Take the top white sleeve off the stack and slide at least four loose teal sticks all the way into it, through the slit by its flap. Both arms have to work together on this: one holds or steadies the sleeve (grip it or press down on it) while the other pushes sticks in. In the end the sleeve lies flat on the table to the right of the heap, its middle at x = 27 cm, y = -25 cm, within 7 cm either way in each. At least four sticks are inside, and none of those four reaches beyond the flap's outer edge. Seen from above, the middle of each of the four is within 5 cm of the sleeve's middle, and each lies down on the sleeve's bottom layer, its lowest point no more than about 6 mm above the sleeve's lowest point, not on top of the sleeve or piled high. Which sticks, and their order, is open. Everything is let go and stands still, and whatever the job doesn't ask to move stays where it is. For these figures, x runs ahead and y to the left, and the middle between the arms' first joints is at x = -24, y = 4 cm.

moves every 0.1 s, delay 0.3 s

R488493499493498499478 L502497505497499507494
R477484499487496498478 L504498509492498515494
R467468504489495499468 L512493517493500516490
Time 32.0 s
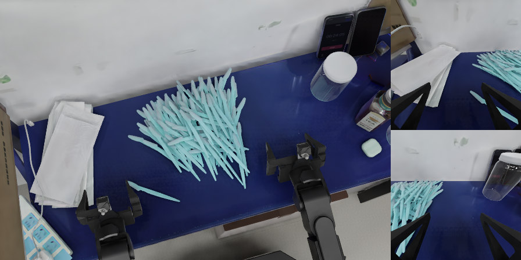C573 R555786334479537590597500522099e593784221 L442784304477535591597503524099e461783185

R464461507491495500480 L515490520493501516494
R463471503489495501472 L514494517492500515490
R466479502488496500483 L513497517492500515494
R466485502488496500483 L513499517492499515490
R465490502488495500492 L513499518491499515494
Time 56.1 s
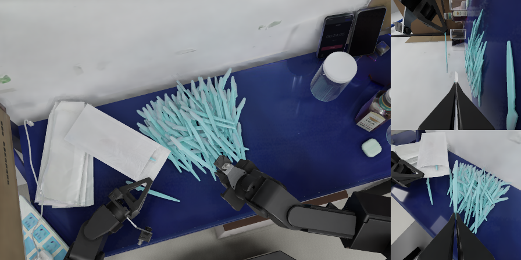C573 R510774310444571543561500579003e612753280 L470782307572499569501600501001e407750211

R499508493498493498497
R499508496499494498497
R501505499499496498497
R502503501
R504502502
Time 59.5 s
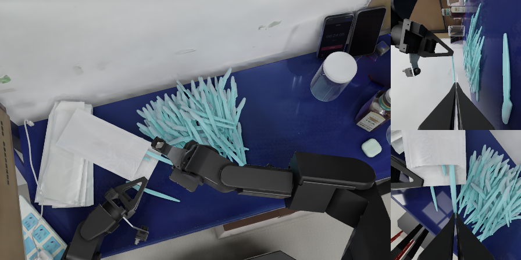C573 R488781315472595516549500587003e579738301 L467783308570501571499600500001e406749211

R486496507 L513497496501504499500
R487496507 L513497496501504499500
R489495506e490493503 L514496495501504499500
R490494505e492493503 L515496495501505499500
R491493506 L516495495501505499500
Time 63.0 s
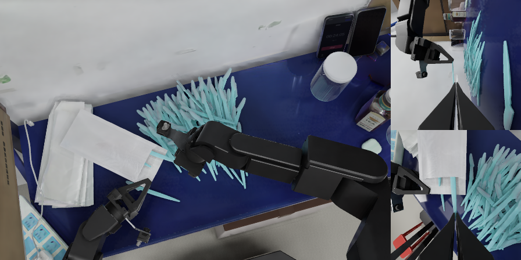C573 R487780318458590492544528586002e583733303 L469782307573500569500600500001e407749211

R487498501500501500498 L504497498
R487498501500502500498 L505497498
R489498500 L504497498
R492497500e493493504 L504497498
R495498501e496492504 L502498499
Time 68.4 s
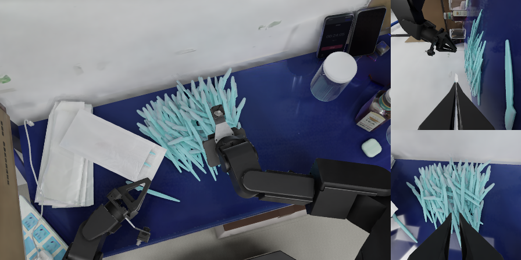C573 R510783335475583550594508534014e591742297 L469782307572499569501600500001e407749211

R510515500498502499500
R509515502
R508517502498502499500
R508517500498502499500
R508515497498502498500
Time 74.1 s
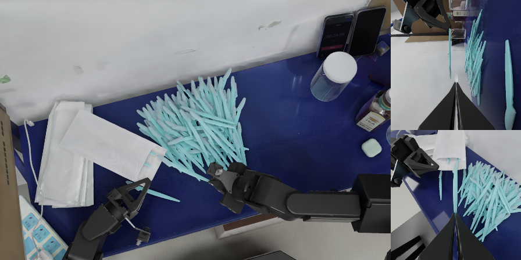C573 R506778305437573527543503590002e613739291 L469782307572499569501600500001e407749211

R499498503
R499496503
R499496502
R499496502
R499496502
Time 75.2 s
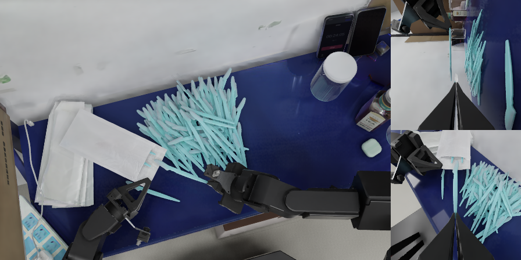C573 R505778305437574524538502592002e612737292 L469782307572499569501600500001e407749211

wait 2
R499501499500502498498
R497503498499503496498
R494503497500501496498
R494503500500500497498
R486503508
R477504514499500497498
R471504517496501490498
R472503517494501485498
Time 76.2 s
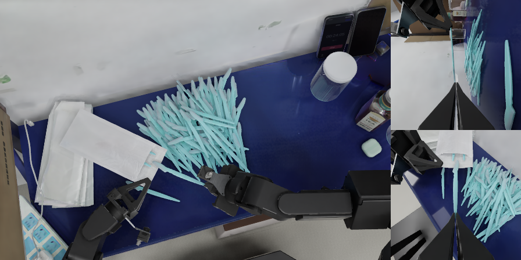C573 R503779304442578524541502591002e606737295 L469782307572500569500600500001e407749211

R472503519494501484498
R477505519494502485498
R485506515496502489498
R489506513499502495498
R490504511
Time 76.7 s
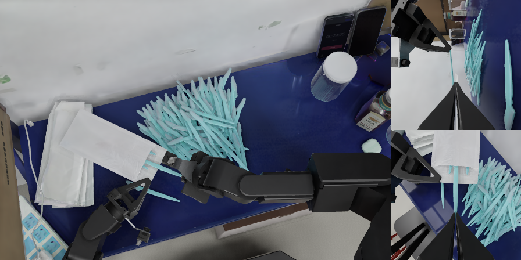C573 R489778309458590516540502592002e588733302 L469782307572500569500600500001e407749211

R490503509
R491502508
R493502507
R494502506
R494501506
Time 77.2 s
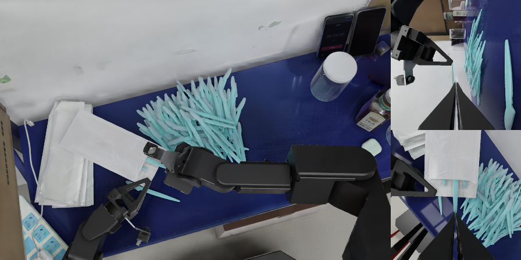C573 R483779314465593515541501591002e577730305 L469782307572500569500600500001e407749211

R494501506
R494501506
R496501505
R499501503
R501501503
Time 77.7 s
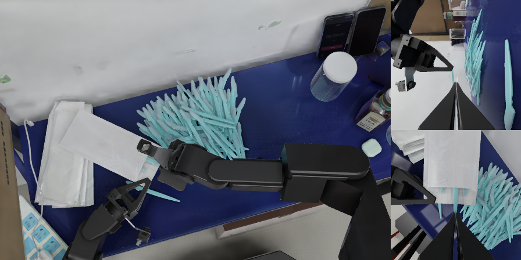C573 R480780315465593515541501591002e574730305 L469782307572500569500600500001e407749211

R501500502e500496502
R501500502
R502500504
R501501503
R502501503
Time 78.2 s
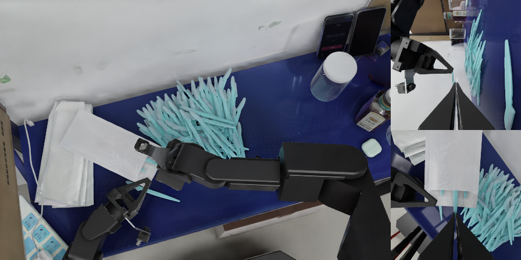C573 R478780315465593514541501591002e573729305 L469782307572500569500600500001e407749211

R502501502
R501500501
R501500501
R490501507
R480502513
R477501512
R480500505
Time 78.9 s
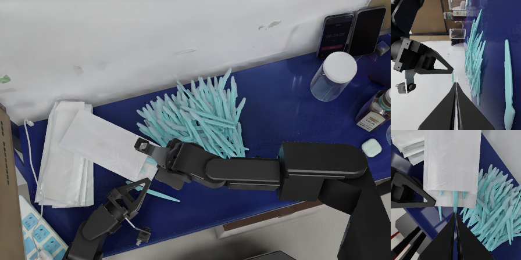C573 R478780316465593515541501591002e572729305 L469782307572500569500600500001e407749211

R488501502
R492500502
R494500499
R495500498
R496500496499500500514
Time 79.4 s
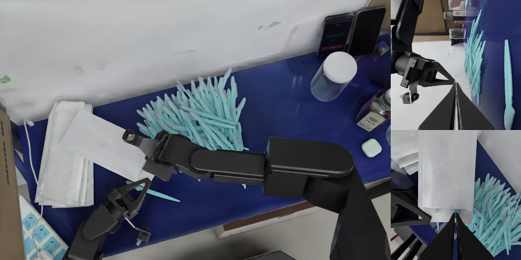C573 R472781321466593516542500591002e565727305 L469782307572500569500600500001e407749211

R496499496499500500510
R496499496499499501507
R496499496
R497499497
R498500497
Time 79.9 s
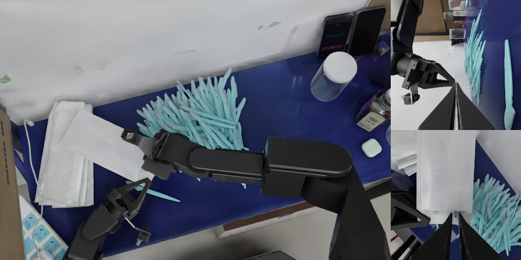C573 R471781322466593515542500591012e564727305 L469782307572500569500600500001e407749211

R507490494
R517480491
R523484504501498506500
R528493525502499512500
R531504531500502509500
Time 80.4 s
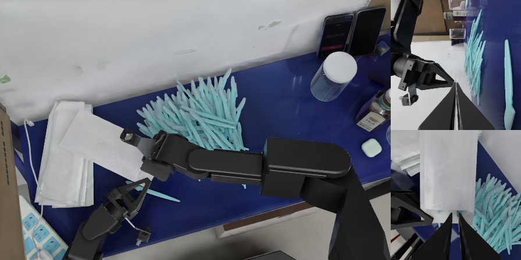C573 R471779320466593514542502591012e565727305 L469782307572500569500600500001e407749211

R535511527499502507500
R533516521499500508500
R537517521498502506500
R543517523498503504500
R543514519498502504500
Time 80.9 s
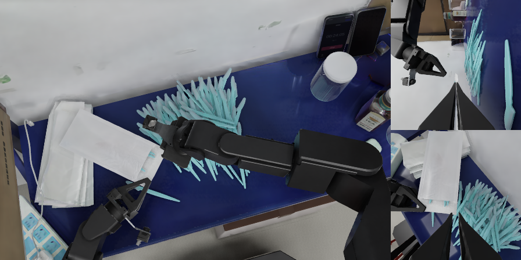C573 R479773328448584515536506593012e580726306 L469782307572500569500600500001e407749211

R541515516498502502500e534509489
R543516515499502501500e533509488
R543516515499501502500
R544516515499501501500
R546516518499503501500
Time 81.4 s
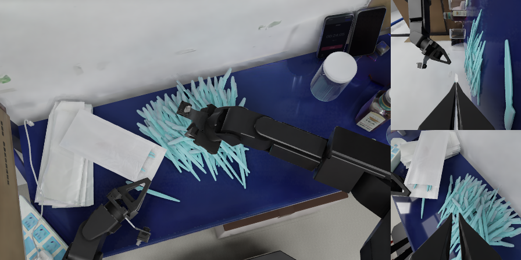C573 R494776336440579512534511593012e596728303 L469782307572500569500600500001e407749211

R544516515498502502500
R543516513498502501500
R545517515498503501500
R544515514498502502500
R543516513498502501500
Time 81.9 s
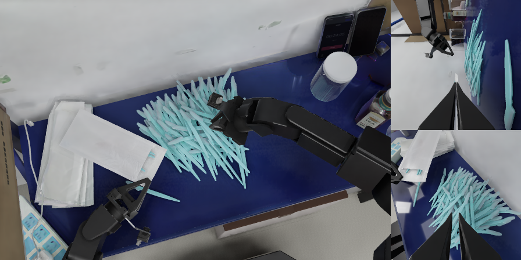C573 R509779342434575511531513594012e607728299 L469782307572500569500600500001e407749211

R533514510498503499500e515505491
R521519506498503499500e506509493
R512523502
R512527501
R508526499499500499500
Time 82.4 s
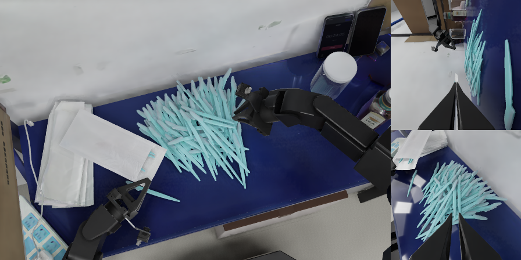C573 R523781348431571510530516594012e614727297 L469782307572500569500600500001e407749211

R504523496
R504521496
R503519495
R501518494
R499519493
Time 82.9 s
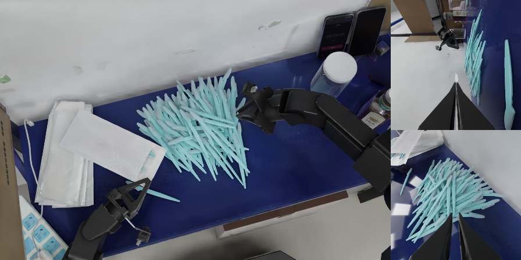C573 R525787350429570512531516594012e613729296 L469782307572500569500600500001e407749211

R499519492
R501516493
R503513493
R504512494
R504512494
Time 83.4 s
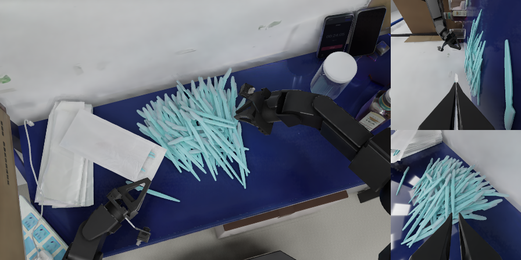C573 R524789351430570512531516594012e611730297 L469782307572500569500600500001e407749211

R504512494
R504511494
R503509495
R502505498
hold
hold
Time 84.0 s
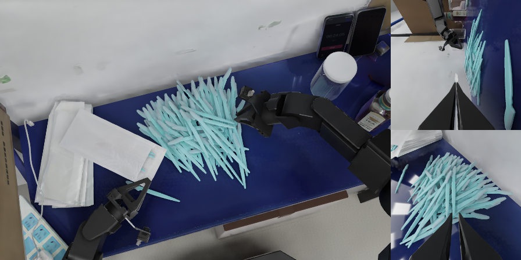C573 R525792349430571511531516594012e611731296 L469782307572500569500600500001e407749211

hold
R498502499500499501500
R496503498500498502500
R495507499
R494509499
R494508499
R495507499
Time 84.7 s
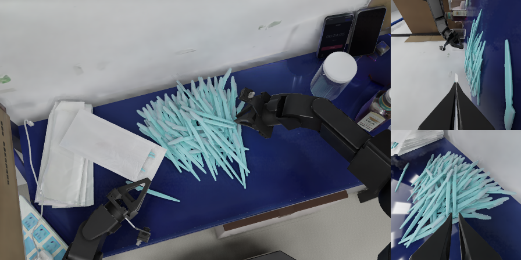C573 R525793349429570510529516594012e610731296 L469782307572500569500600500001e407749211

R497505500
R497506499
R496506499
R496504499
R497502499
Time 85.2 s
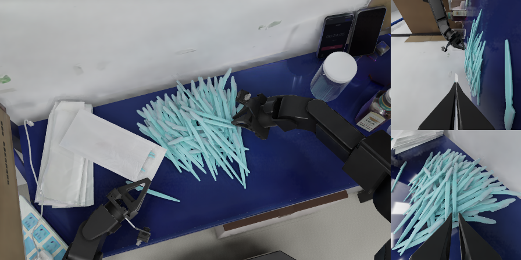C573 R523796349429570510529517594012e608733297 L469782307572500569500600500001e407749211

hold
hold
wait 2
R499500499500500500488
R499500499500500500488
hold
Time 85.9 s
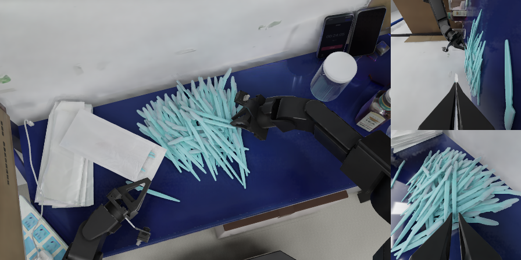C573 R522798349429570510529517594012e607733297 L469782307572500569500600500001e407749211

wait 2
R504487504
R508474508
R504464492504501500497
R500456477509502500497
R493457462508498502497
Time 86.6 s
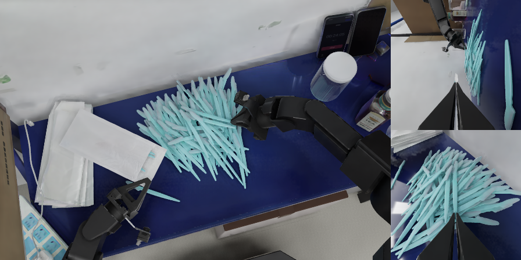C573 R522797348430571508529518594003e608733296 L469782307572500569500600500001e407749211

R488473455505496502497
R490479460505498501497
R499483476504499500497e514504489
R499482479504499500497e512504490
R497482478504502500497
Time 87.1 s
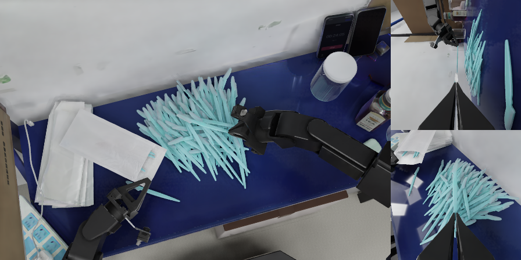C573 R519784336431571516532509594003e618732292 L469782307572500569500600500001e407749211

R493480465504500500497
R495485474503498501497
R493490477502499500497
R493496478502502498497
R485496467500500499497
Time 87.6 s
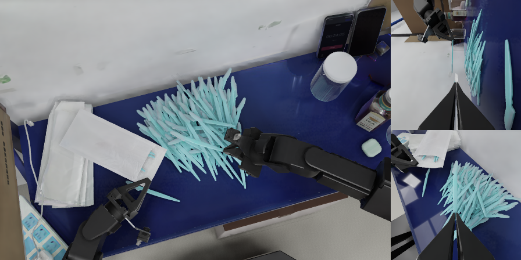C573 R515778323432570520532504595003e620736288 L469782307572500569500600500001e407749211

R484496469
R483495476500497501497
R490498484
R489500482
R489500483499499500497
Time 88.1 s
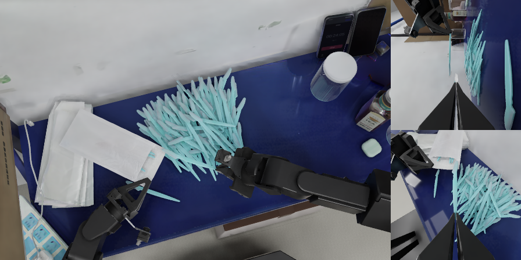C573 R510777313435572523534502594003e618740287 L469782307572500569500600500001e407749211

R492499487
R493497490e494508497
R495499491
R494498492499500500497
R495495495
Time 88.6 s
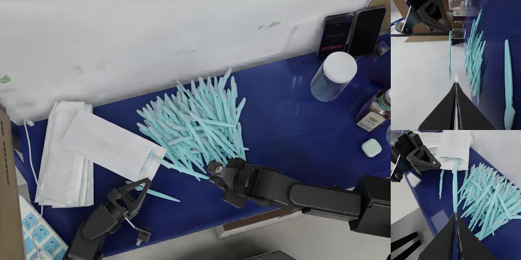C573 R506778307436573523535501594003e615743287 L469782307572500569500600500001e407749211

R493495494
R496496495
R498498496
R500498498
R499498499
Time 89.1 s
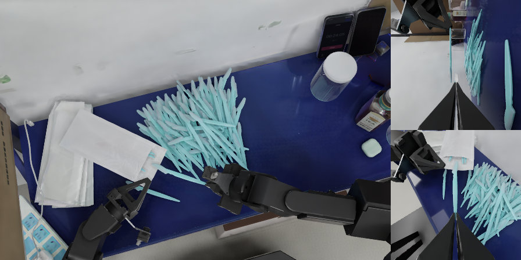C573 R504778304436574523535501594003e612746286 L469782307572500569500600500001e407749211

R500498499
R499498499
R499498499
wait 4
R500501501499503497497
R500502502498505495497
R495502500498502497497
R495503501499500497497
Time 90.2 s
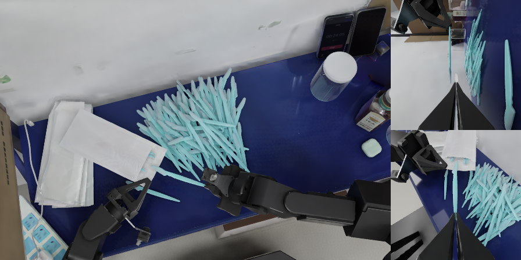C573 R504779303437574523536502593003e612746286 L469782307572500569500600500001e407749211

R487504509499500496497
R476502516500500496497
R473501519498501492497
R480501518496501488497
R482500517495501487497
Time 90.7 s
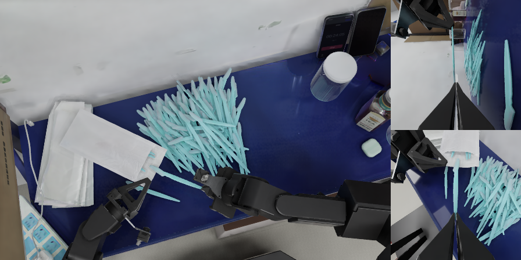C573 R500780302442579521538503593003e605748288 L469782307572500569500600500001e407749211

R483502518495502486497
R482502517495502486497
R483502516495501486497
R484501517497502492497e472475516
R486501517500502497498e481477513
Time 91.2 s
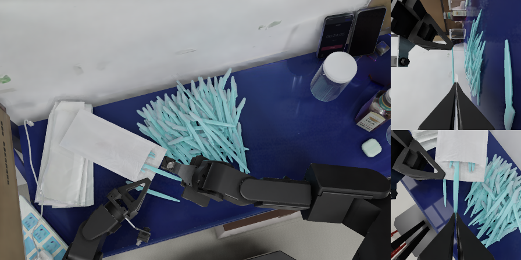C573 R490780307459590514537502593003e588743297 L469782307572500569500600500001e407749211

R493501516502501497498
R493500512
R492500509
R493499509e491484508
R494498510e492481509
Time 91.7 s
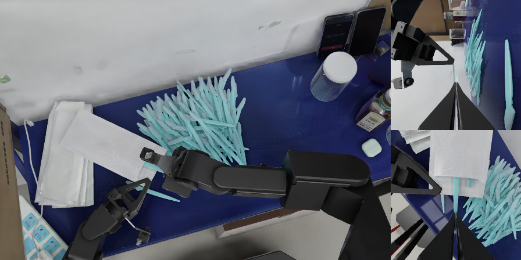C573 R482781311469594512538501593003e576736302 L469782307572500569500600500001e407749211

R495496513
R494498510
R496498507
R499497507
R500497507
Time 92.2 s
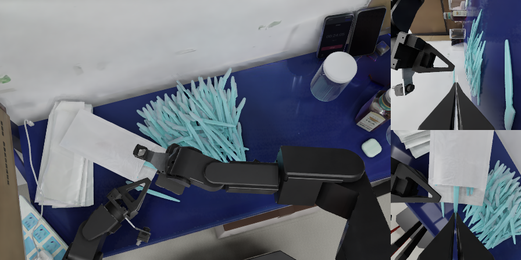C573 R479781312469594512538501593003e572732304 L469782307572500569500600500001e407749211

R500497507
R500497507
R500497505
R500498502
hold
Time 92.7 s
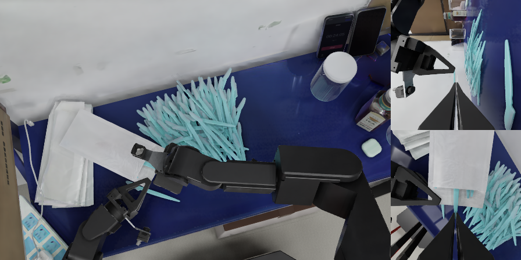C573 R478781313469594512538501592003e571732304 L469782307572500569500600500001e407749211

hold
R488499505
R476499510
R474499510
R482499508
R492501507
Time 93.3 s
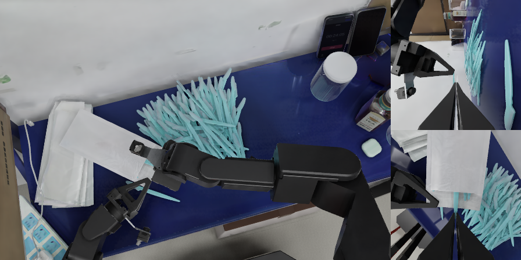C573 R476781315469594512538501592003e569731304 L469782307572500569500600500001e407749211

R495501506
R497500502e496493502
R498499500e498493503
R501499502501500500514
R501500500500501500510
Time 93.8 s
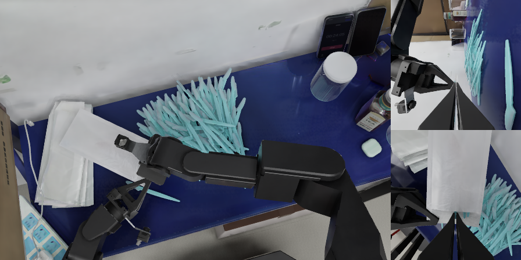C573 R469781318469594511539502592003e561729304 L469782307572500569501600500001e407749211

R501501500499501500507
hold
hold
hold
R510491496
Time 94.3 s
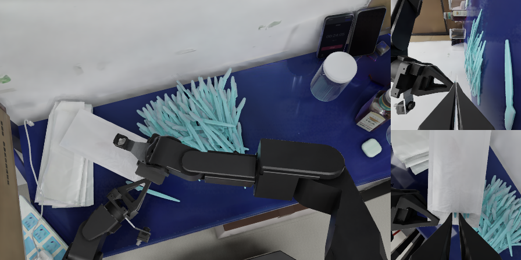C573 R468780318469594512539501592012e562727305 L469782307572500569501600500001e407749211

R518481492
R522478491504500507500
R523482495507502514500
R523488493507502514500
R521498487504501511500e535514494
R515499487503500509500
R512499492502500504500
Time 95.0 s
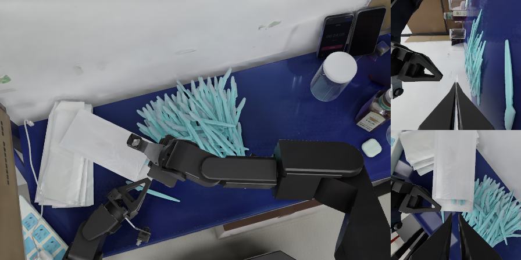C573 R475772317459589519542500591012e571728306 L469782307572500569501600500001e407749211

R511501494502500503500
R510501496502501504500
R513502496502501505500
R513501497502501505500
R513500496502502504500
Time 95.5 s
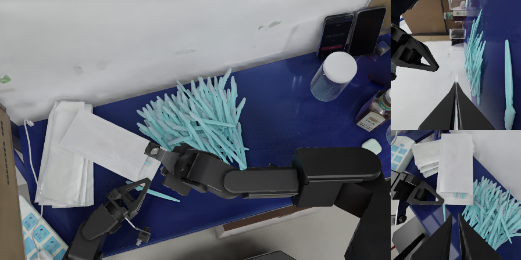C573 R479770313449583523543501590012e581731304 L469782307572500569501600500001e407749211

R511498497503502505500
R508500496501500503500
R507503498
R505502501
R505502501
